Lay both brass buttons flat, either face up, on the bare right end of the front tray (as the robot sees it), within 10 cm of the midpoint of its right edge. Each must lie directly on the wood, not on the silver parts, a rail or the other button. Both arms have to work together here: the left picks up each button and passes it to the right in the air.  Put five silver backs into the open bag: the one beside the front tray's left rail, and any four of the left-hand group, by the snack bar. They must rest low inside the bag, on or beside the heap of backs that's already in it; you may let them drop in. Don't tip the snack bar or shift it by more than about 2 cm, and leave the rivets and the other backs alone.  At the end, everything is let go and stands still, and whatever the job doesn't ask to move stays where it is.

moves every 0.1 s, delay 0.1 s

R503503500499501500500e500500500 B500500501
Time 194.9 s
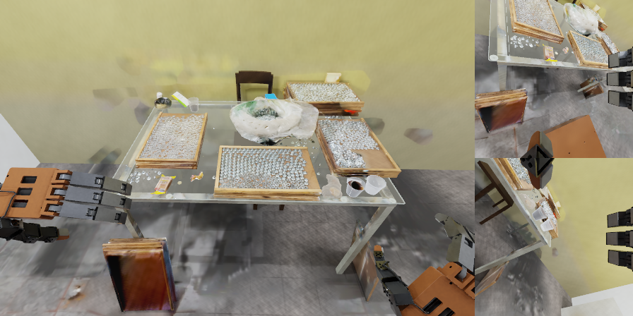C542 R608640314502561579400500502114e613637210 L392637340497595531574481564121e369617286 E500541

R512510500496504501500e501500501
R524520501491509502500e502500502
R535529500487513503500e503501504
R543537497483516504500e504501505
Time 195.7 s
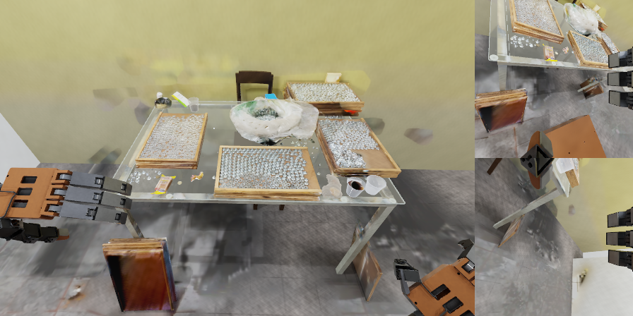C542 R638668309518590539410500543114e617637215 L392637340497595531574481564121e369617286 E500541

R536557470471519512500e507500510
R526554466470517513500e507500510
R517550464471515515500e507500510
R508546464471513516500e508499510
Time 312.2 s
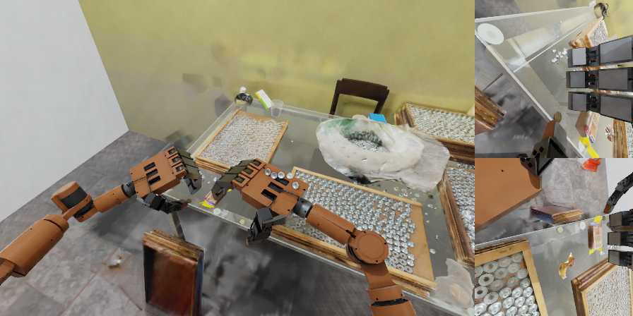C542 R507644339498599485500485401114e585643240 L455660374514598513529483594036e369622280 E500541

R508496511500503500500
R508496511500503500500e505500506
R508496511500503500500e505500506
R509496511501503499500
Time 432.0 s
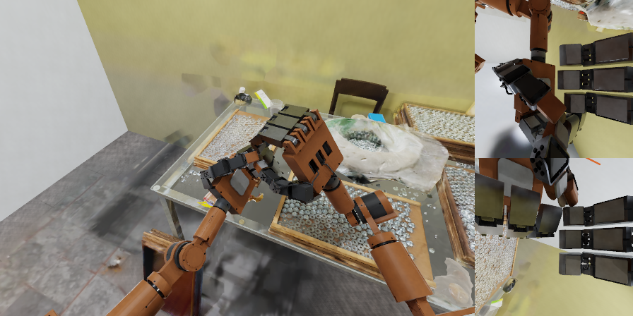C542 R513600361443561555497566425017e599639268 L515601360557431456581540543018e423637255 E500541

hold
hold
hold
L500500500500500500506
L500500500500500500506
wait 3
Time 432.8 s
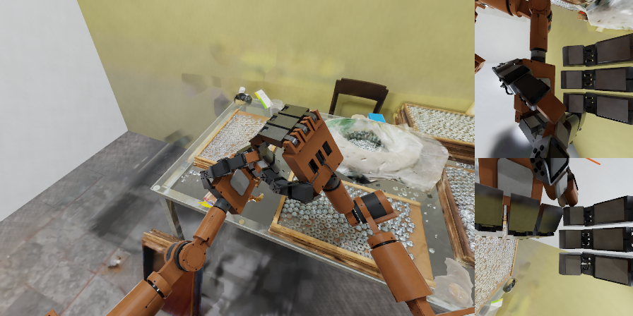C542 R513600361443561555497566425017e599639268 L515601360557431456581540543022e423637255 E500541

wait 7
L500499500500500500507
L500499500500500500507
hold
hold
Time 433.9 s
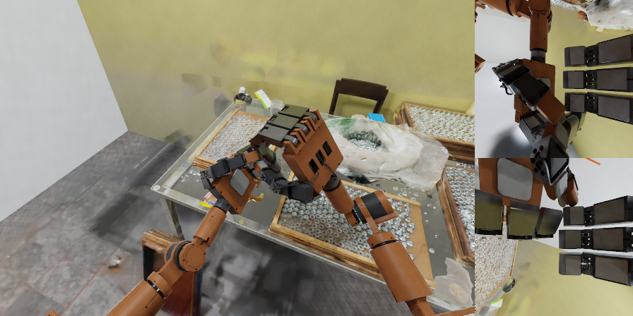C542 R513600361443561555497566425017e599639268 L515601360557431456581540543028e423637255 E500541

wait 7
R501500500
R502500500
R503498499
R504497499
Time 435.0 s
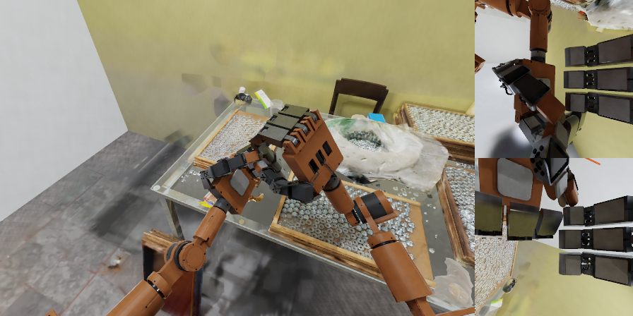C542 R513600361443561555498565424017e600639268 L515601360557431456581540543028e423637255 E500541

R505497498
R505496498
R505495497
R506494497
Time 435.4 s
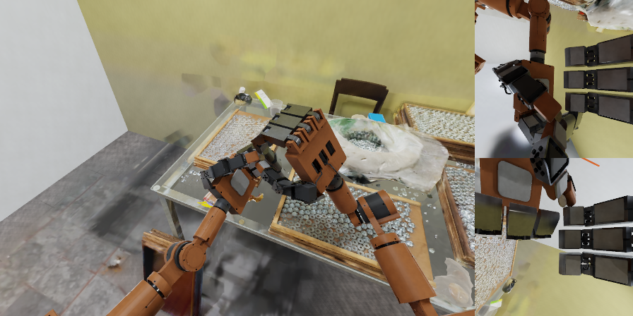C542 R514598359443561555498566425017e601639267 L516601360557431456581540543028e423637255 E500541

R504497498
hold
hold
hold
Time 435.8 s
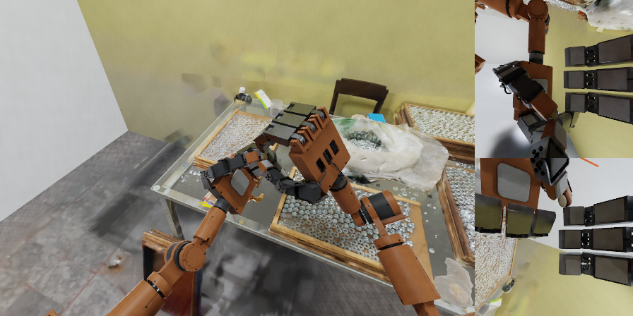C542 R515597358442561555498566425017e602639266 L516601360557431456581540543028e423637255 E500541

R505497499 L500500500500500500508
R508494498 L500500500500500500508
R508493498
R507494498
R507495498
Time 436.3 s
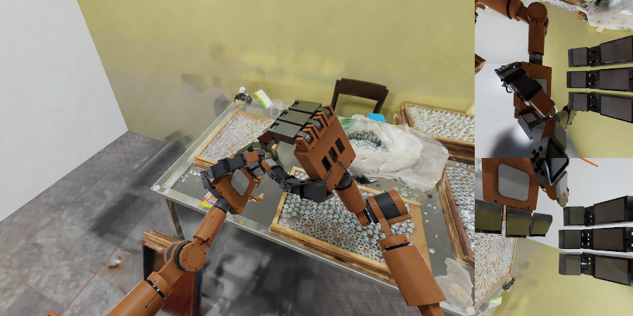C542 R518595358443561555498566425017e604639265 L516601360557431456581540543035e423637255 E500541

R506496498
R506497499
R506498499 Le496500504
R505498499 Le496500504
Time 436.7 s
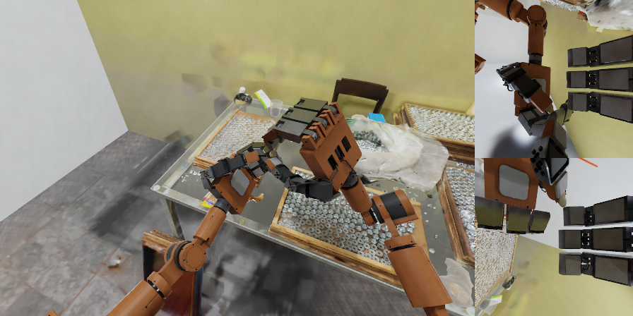C542 R520594357443561555498566425017e606640265 L516601360557431456581540543035e423637255 E500541

R505498499
R504498500
R504498500
R503498499
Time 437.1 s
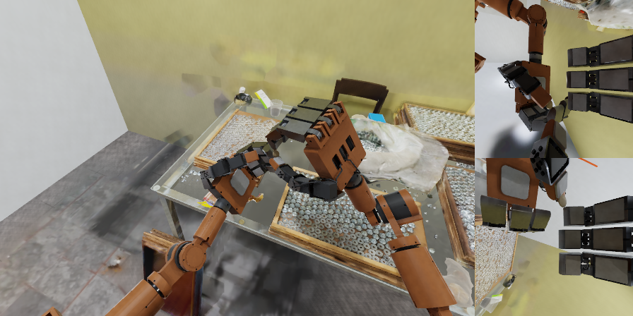C542 R522593357443561555498566425017e607640264 L515601360557430456581540543035e422637256 E500541

R503499499
R503499500
R503499500
R502499500
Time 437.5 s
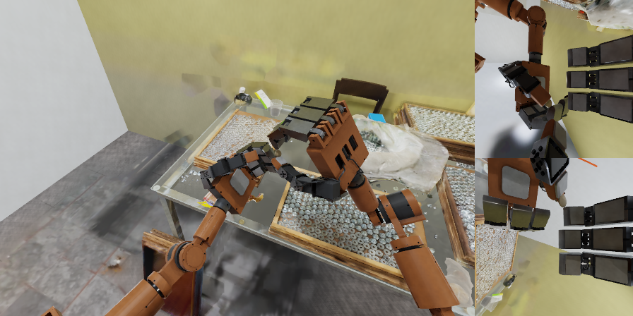C542 R523592356443561555498566425017e608640264 L515601360557430456581539543035e422637256 E500541

R502499500
R503498499
R503498499
R502499500
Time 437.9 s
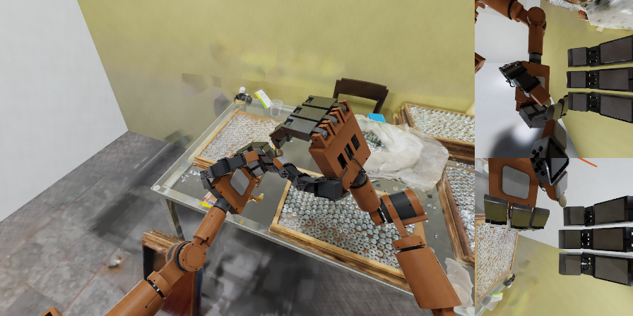C542 R524592356443561555498566425017e609640264 L515601360557430456581539543035e422637256 E500541

R502499500
R503499500
R503499500
R502499499
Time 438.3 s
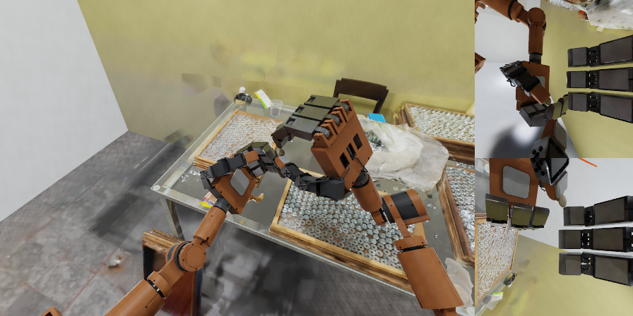C542 R525592356443561555498566425017e609640264 L515601360557430456581539543035e422637256 E500541

Le496499504
Le496499504
hold
hold
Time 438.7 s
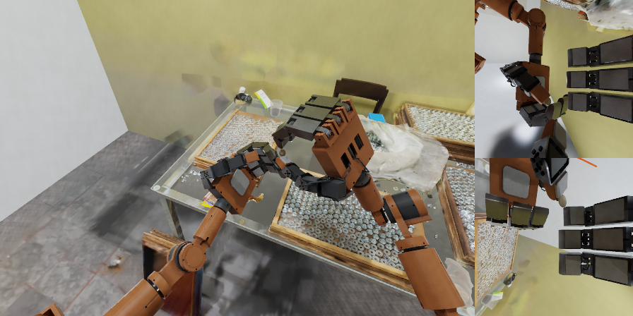C542 R526591356443561555498566425017e610640264 L515601360557430456581539542035e421637257 E500541

hold
hold
R509504501498502499500e505501493
R533513501493506498500e516504478
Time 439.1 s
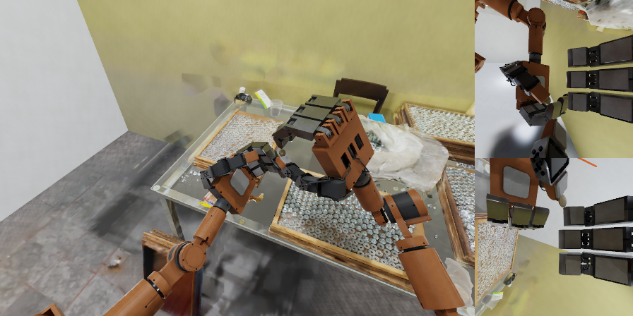C542 R526592356443562554498565424017e611640262 L515601360557430456581539543035e421637257 E500541

R560525499488510497500e529505459
R578532493485512495500e539501445
R586532484483513493500e546494436
R581526477484513491500e547485435
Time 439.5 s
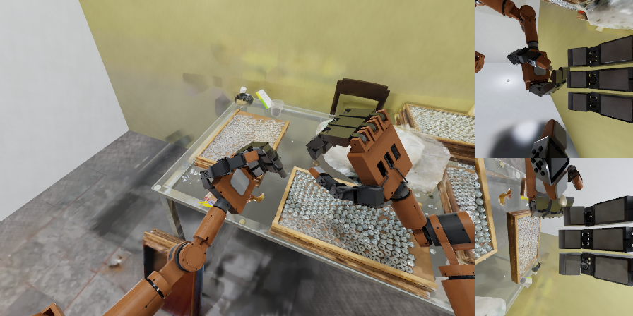C542 R557603353456576548488548413017e625639242 L515601360557430456581539543035e421637257 E500541

R567518474486511491500e543479442
R548511476489507492500e534479456
R527505484494504494500e521485474
R510501494498502497500e508493490
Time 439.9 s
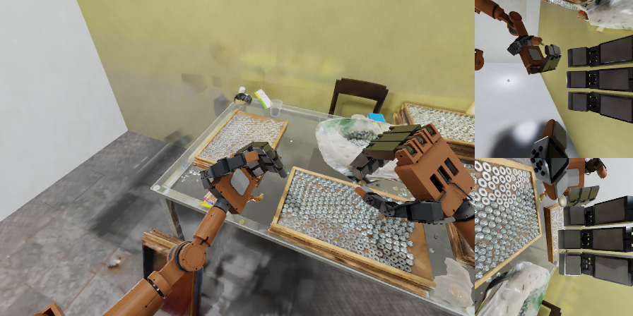C542 R577607345469586540483536408017e638634225 L515601360557430456581539542035e421637257 E500541

R502501499
hold
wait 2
R511509500498502499500e501498494
R540533499491507497500e507490479
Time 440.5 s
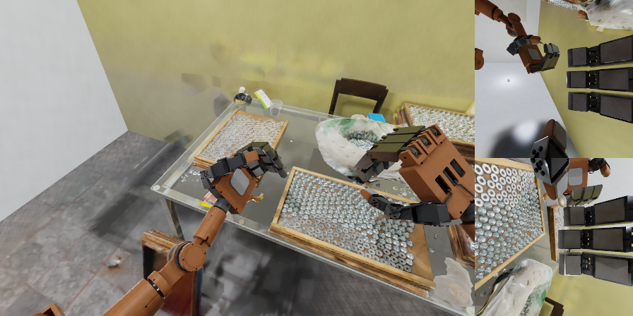C542 R579608344471587539482535408017e641631221 L515601360557430456581539543035e421637257 E500541

R572559493484513494500e514480464
R596573484480516490500e518471456
R601570472479516489500e518467458
R585554469483513491500e515469466
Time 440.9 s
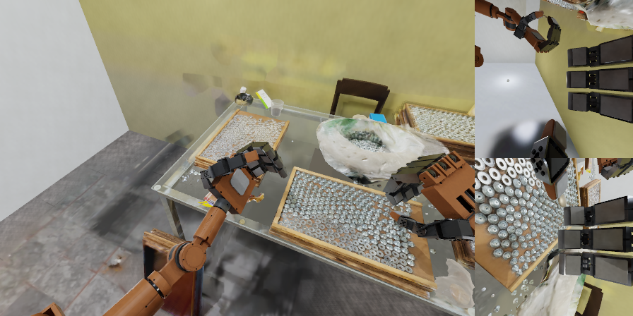C542 R611632340486597521467516407017e645624208 L515601360557430456581539543035e421637257 E500541

R556534476488508494500e510478479
R522512489495503497500e504491492
R504502498
hold
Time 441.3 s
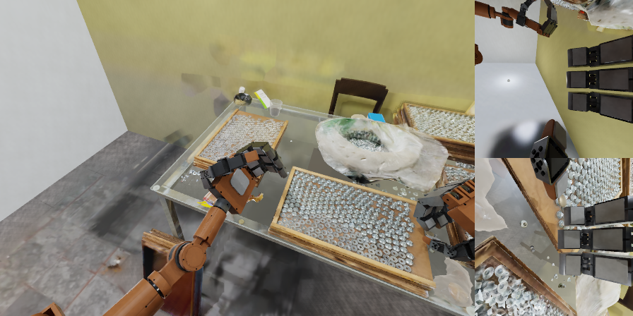C542 R631645332495600508458505409017e649616200 L515601360557430456581539543035e421637257 E500541

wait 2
R500500500
R500501501
R500502502
R500502502
R500502501
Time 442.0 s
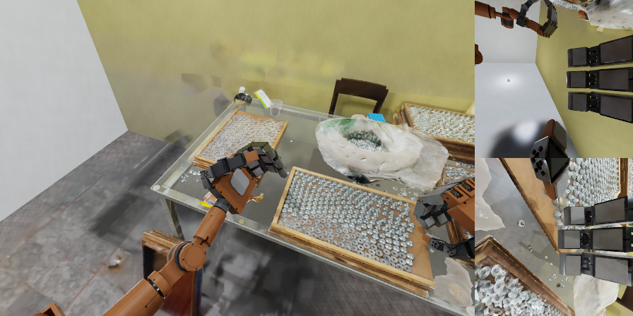C542 R630645333495599509458506409017e649617201 L515601360557430456581539543035e421637257 E500541

R500502502
R500502502
R499502502
R499502501
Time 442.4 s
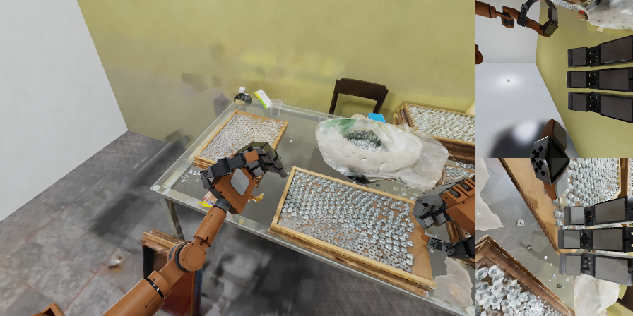C542 R630645334495599509458506409017e649617201 L515601360557430456581539543035e421637257 E500541

R500502501
R500502501
R500502501
R500502501
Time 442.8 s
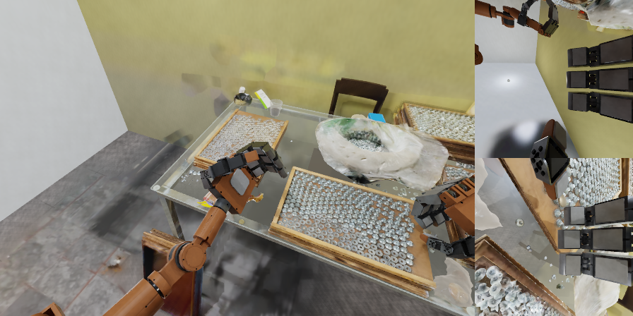C542 R630646334495599509458506409017e649618202 L515601360557430456581539543035e421637257 E500541

R500503500
R500503500
R500503500
R500502500
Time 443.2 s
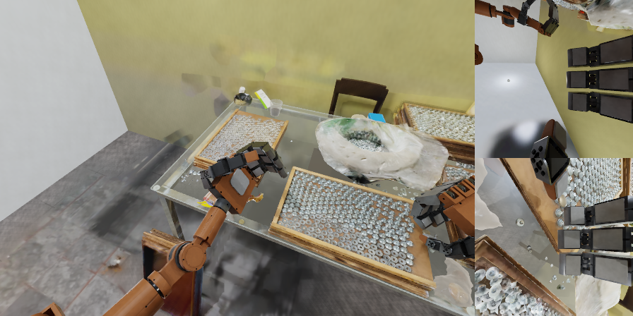C542 R630647334495600509458506409017e649618202 L515601360557430456581539543035e421637257 E500541

R500503500
R500503500
R500503500
R500502500
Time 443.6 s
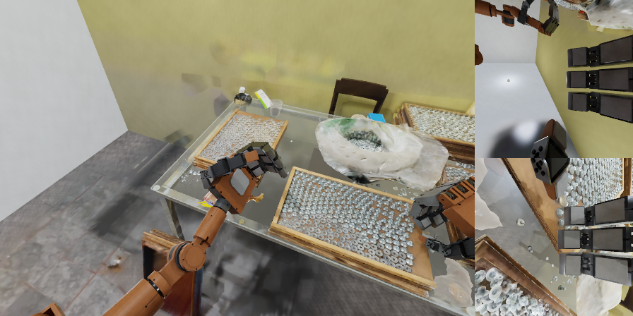C542 R630648334495600509458506409017e648618202 L515601360557430456581539543035e421637257 E500541

R500503500
R500503500
R499503500
R500502500
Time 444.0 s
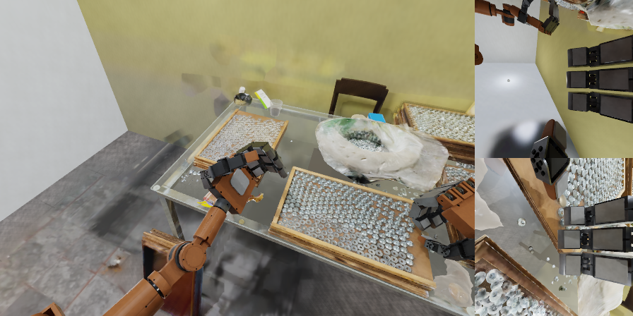C542 R630649334495600509458506409017e648619202 L515601360557430456581539543035e421637257 E500541

R500502500
R500503500
R500503500
R500503500
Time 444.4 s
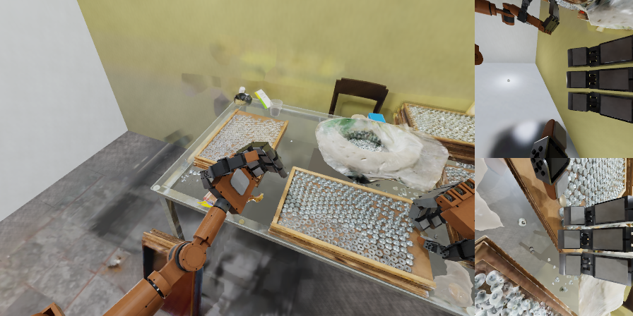C542 R630650334495599509458506409017e648619203 L515601360557430456581539543035e421637257 E500541

R500503500
R500503500
R499502500
R499502500
